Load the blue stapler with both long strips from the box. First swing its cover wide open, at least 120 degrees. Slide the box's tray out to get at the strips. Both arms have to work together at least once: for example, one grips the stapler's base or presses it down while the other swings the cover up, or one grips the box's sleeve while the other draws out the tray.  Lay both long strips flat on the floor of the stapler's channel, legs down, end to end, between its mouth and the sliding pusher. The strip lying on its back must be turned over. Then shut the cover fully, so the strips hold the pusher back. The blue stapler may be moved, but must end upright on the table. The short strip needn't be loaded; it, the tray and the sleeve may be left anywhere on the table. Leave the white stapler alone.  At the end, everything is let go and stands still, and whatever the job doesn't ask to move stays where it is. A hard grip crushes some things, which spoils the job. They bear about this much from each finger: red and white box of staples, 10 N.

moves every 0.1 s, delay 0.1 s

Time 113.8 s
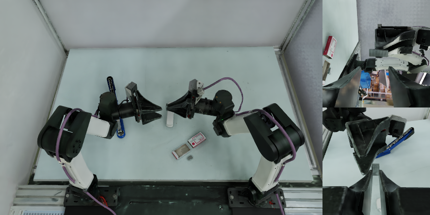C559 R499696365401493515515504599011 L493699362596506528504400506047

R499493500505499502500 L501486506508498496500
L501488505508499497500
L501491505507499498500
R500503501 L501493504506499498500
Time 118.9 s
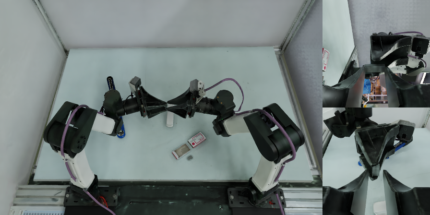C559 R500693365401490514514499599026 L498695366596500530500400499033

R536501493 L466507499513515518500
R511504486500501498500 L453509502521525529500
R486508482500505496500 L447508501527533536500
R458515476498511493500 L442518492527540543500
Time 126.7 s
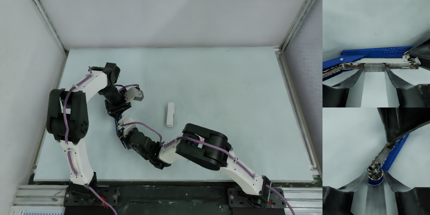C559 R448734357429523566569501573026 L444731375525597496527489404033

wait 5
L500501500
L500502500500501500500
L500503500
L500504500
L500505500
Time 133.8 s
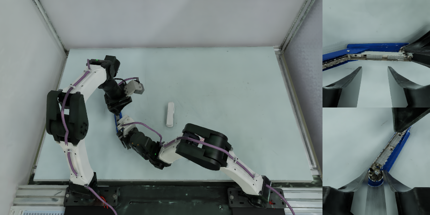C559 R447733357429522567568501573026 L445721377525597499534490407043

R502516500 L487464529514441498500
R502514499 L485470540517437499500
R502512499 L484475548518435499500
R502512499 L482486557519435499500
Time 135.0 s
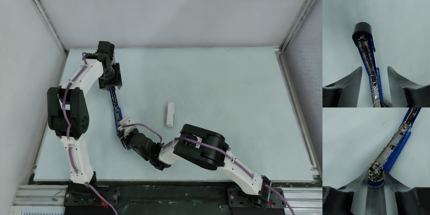C559 R447735357428519567568502573026 L438719405494591540599500517043

R504511499499500496500 L490488517508493502500
R504511499499500496500 L490490516508495503500
R504511499498500496500 L490490516508496503500
R504511498498500496500 L491490514507497503500
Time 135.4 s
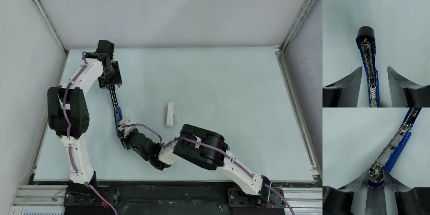C559 R447735357428519567568503573026 L438718407491590542598499522043

R504511498499500496500 L494491511505498502500
R504511498499500496500 L497494507503499501500
R504510499499500496500 L500497502
R504510499499500496500
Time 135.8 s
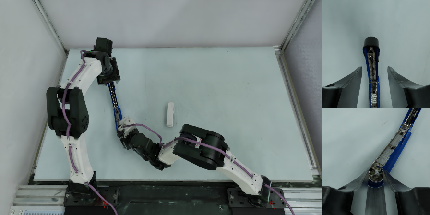C559 R447735357428519567568503573026 L435716410488588547597500524043

R504510499499500496500 L501502497
R504509499499500496500 L501502497
R504509499499500497500 L501502497
R503509499499500497500 L501502497
R503508498499500497500 L501502497
R503509499499500497500 L501502497
R503509499499500497500 L501502497
R504508499499500497500 L501502497
R503509499499500497500 L501502497
R503508498499500497500 L501502497
R503509498499500497500 L501502497
R503509498499500497500 L501502497
R504508499499500497500 L501502497
R504509499499500497500 L501502498
R504508499499500497500 L498506502
R503509499499500497500 L495510507
R503509499499500497500 L493516512
R503508499499500497500 L490520517500499500500
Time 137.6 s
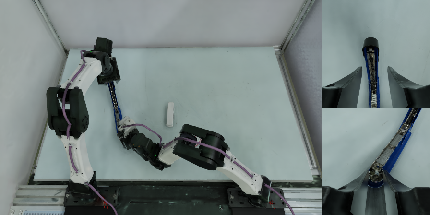C559 R447735357428519567568502573026 L435717410488588546597500524043

R503508498499500497500 L490518521
R503509498499500497500 L492512525504500500500
R503509499499500497500 L495506526506501500500
R504508499499500497500 L497502526507501500500
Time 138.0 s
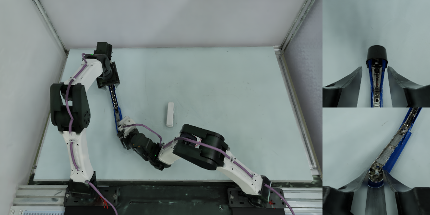C559 R447735357428519567568502573026 L433726411488591541596501526043

R504508499499500497500 L497498522507501500500
R503509499499500497500 L497495520507501501500
R503509499499500497500 L497493518507501501495
R503509499499500497500 L497492517506501501495
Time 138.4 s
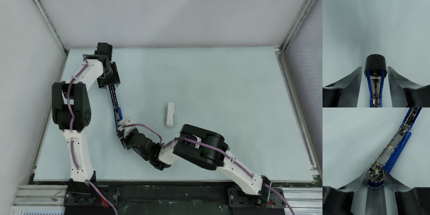C559 R447735357428519567568502573026 L433727413488590542597501526043

R503509498499500497500 L497493515505501501495
R503508498499500497500 L497493514505501501495
R503508499499500497500 L497494513505500501495
R504509499499500497500 L498496509503500500495
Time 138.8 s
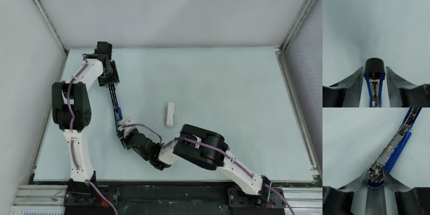C559 R447735357428519567568502573026 L433726415488589545597500525036

R504509499499500497500 L499498505502500500495
R503508499499500497500 L499499502501500500495
R503509499499500497500 L500500500500500500495
R503508498499500497500 L500501499499500500495
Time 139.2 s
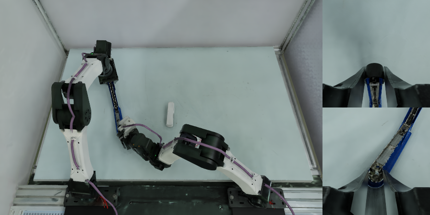C559 R447735357428519567568502573026 L432726418488587547597500525029

R503509498499500497500 L500501498499500500495
R503509499499500497500 L500501498499500500495
R504509499499500497500 L500501498499500500495
R504509499499500497500 L500501498499500500495
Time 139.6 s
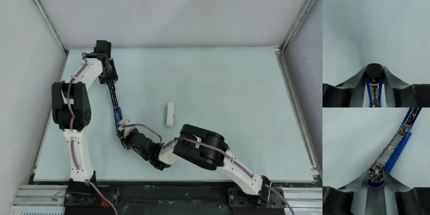C559 R447735357428519567568502573026 L432726418488587547597500525028

R503509498499500497500 L500501498499500500508
R503509499499500497500 L500501498
R503508499499500497500
R504509499499500497500
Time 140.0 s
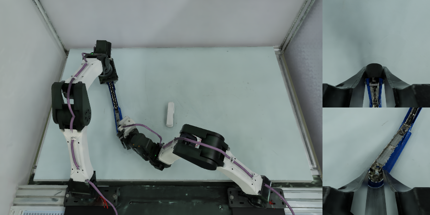C559 R447735357428519567568502573026 L432726418488587547597500525028

R503508499499500497500 L500501498
R503508498499500497500
R503509498499500497500
R503509499499500497500
R504508499499500497500
R504509499499500497500
R503509499499500497500
R503509499499500497500
R503508499499500497500
R503508498499500497500
R503509498499500497500
R503509499499500497500
R504509499499500497500
R504508499499500497500
R503508499499500497500
R503509498499500497500
R503507498499500497500 L501495496
R503504499499500497500 L501489493498500500500
R504504499499500497500 L502482489497500500500
R504504499499500497500 L504475485496500499500
R503505499499500497500 L506470480496500499500
R503505498499500497500 L507466476495500498500
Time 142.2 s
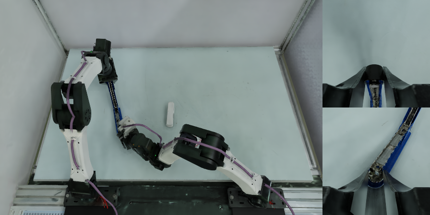C559 R447735357428519567568502573026 L432724416488589544597501525028

R503505498499500497500 L509462470495500498500
R503504498499500497500 L510457466495499497500
R504505499499500497500 L513458460495500497500
R504505499499500497500 L516460457495500497500
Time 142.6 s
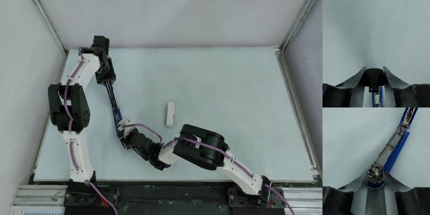C559 R447735357428519567568502573026 L432717410488592538596502526028

R504505499499500497500 L519465454495501496500
R504504499499500497500 L520470452495501496500
R504505498498500497500 L519477450494500496500
R503505498498500497500 L519482449494500496500
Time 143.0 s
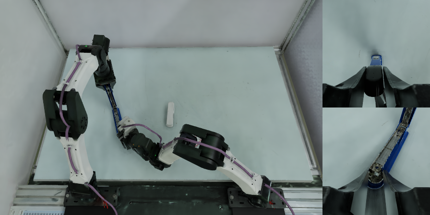C559 R447735357428519567568502573026 L435710398490594531597502526028

R503505498498500497500 L519488448493500496500
R503504498498500497500 L519492447492500495500
R504504498 L518499448492500495500
R504505498 L517503451492500495500
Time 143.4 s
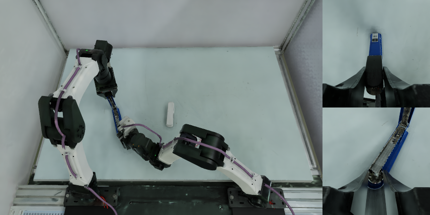C559 R447735357428519567568502573026 L439708385491597524597502526028

R504505498 L517510454492500495500
R504505498 L517515457493500495500
R504505498 L516521462494500495500
R504505498498500498500 L516524466497500496500
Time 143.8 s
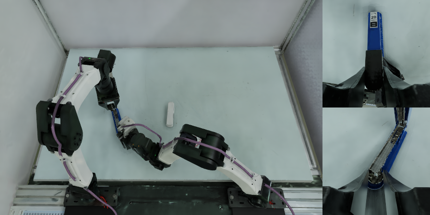C559 R447735357428519567568502573026 L442712374493599515596503526029

R504505498498500497500 L514526474499500496500
R504505498498500497500 L512528479501500497500
R504505497498500497500 L510527485502501497500
R504505497498500497500 L508527489503501498500
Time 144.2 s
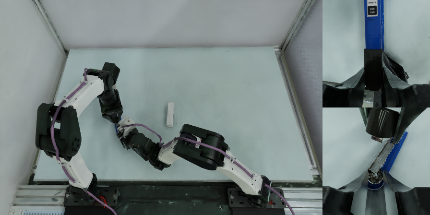C559 R447735357428519567568502573026 L444721365495599510596502527029

R504499498498500497500 L506524493503501498500
R505493498498500497500 L505522496504501498500
R505491498498500498508 L504515499504501499500
R504490498499500498508 L503511501504501499500
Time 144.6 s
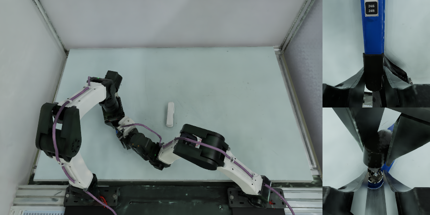C559 R447735357428520567568501573026 L446728362497600509596501527028

R506488496499500500510 L503506502504501500500
R508486493499500500505 L503505502504501500500
R515481486 L503505503504501500518
R520475482 L502505503504501500518
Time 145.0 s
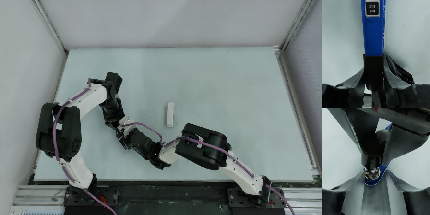C559 R449735357429524567568500573037 L446729361497600509596501527030

R524468476 L502504503504501500514
R523460472501500504500 L502503502503501500500
R513440476503500509523 L502496503503501500500
R506428482504500511523 L502490503
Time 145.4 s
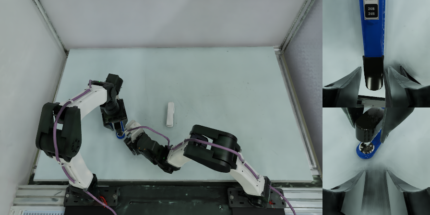C559 R460737350432533565568496573040 L446731361497599510596500526045

R498419489505501514516 L501481502
R496414493505502517500 L500473502
R493426496505502517500 L500457502502500500514
R492441497505501516500 L500442503502500500514
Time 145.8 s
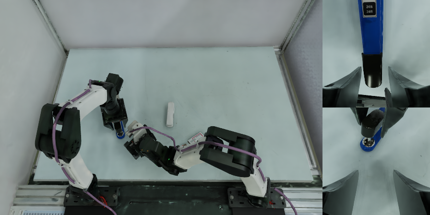C559 R464727346432535565567494574060 L446728361497599511597500526047

R490453499504501516500 L500436501501500500511
R489457499504501515500 L499437497
R487454500504501517500 L498458492
R486452500505501517500 L497476489496499501500
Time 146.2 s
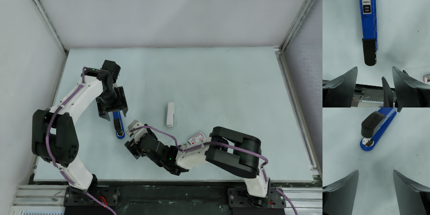C559 R465726345433536565568493573060 L447712365498599516597498526059

R486452501505501517500 L497488488496499501500
R487456502504501516500 L498491492
R489467503503501514500 L498491496
R492480503502500510500 L499491497
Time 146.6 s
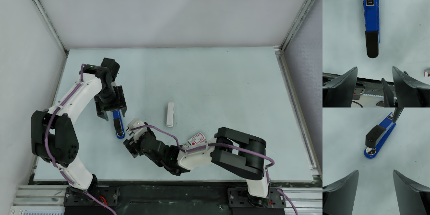C559 R463717344431529566568497573060 L447710363497599512597500526059

R494490502502500506500 L499491499
R496496501501499503500 L500491501
R498500501 L500494502
R499503500 L500498501
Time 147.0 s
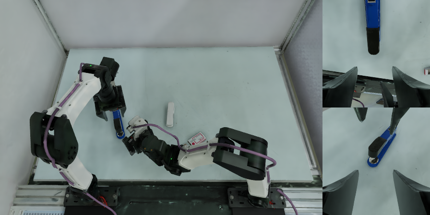C559 R461713345429522567569501572060 L446708362497599512597500526059

R500505500
R500505500
R500505500
R500505500
R500505500
R500505500
R500505500
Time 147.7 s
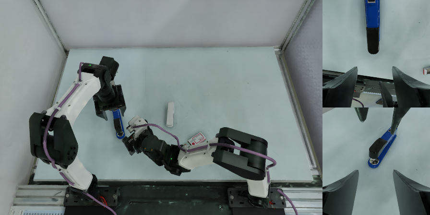C559 R461712345429521567569502573060 L446707362497599512597500526059

R501505501
R501505501
R501504501
R500503500
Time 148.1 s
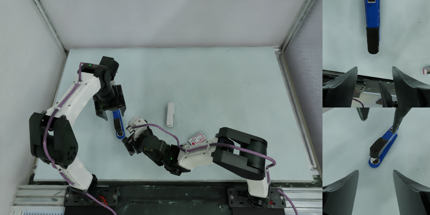C559 R461713345428522566568502573060 L446707362497599512597500526059

hold
hold
hold
hold
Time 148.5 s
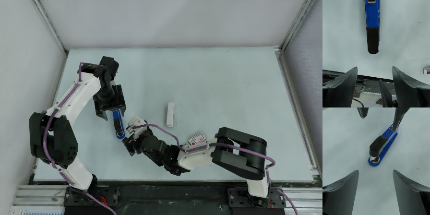C559 R461714345428523566568501573060 L446707362497599512597500526059

hold
hold
hold
hold
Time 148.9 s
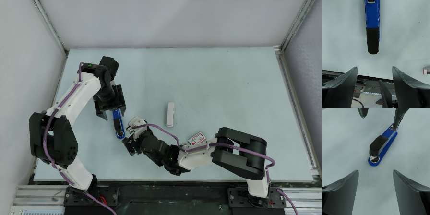C559 R461714345428523566568501573060 L447707362497599512597500526059

hold
hold
hold
hold
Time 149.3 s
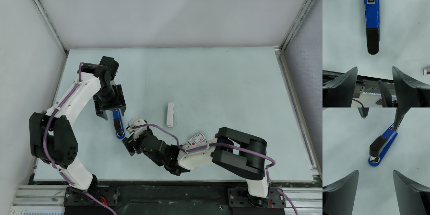C559 R461714345428523566568501573060 L447707362497599513597499526059

hold
hold
hold
hold
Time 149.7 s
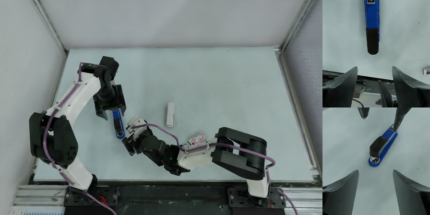C559 R461714345428523566568501573060 L447707362497599513597499526059

done
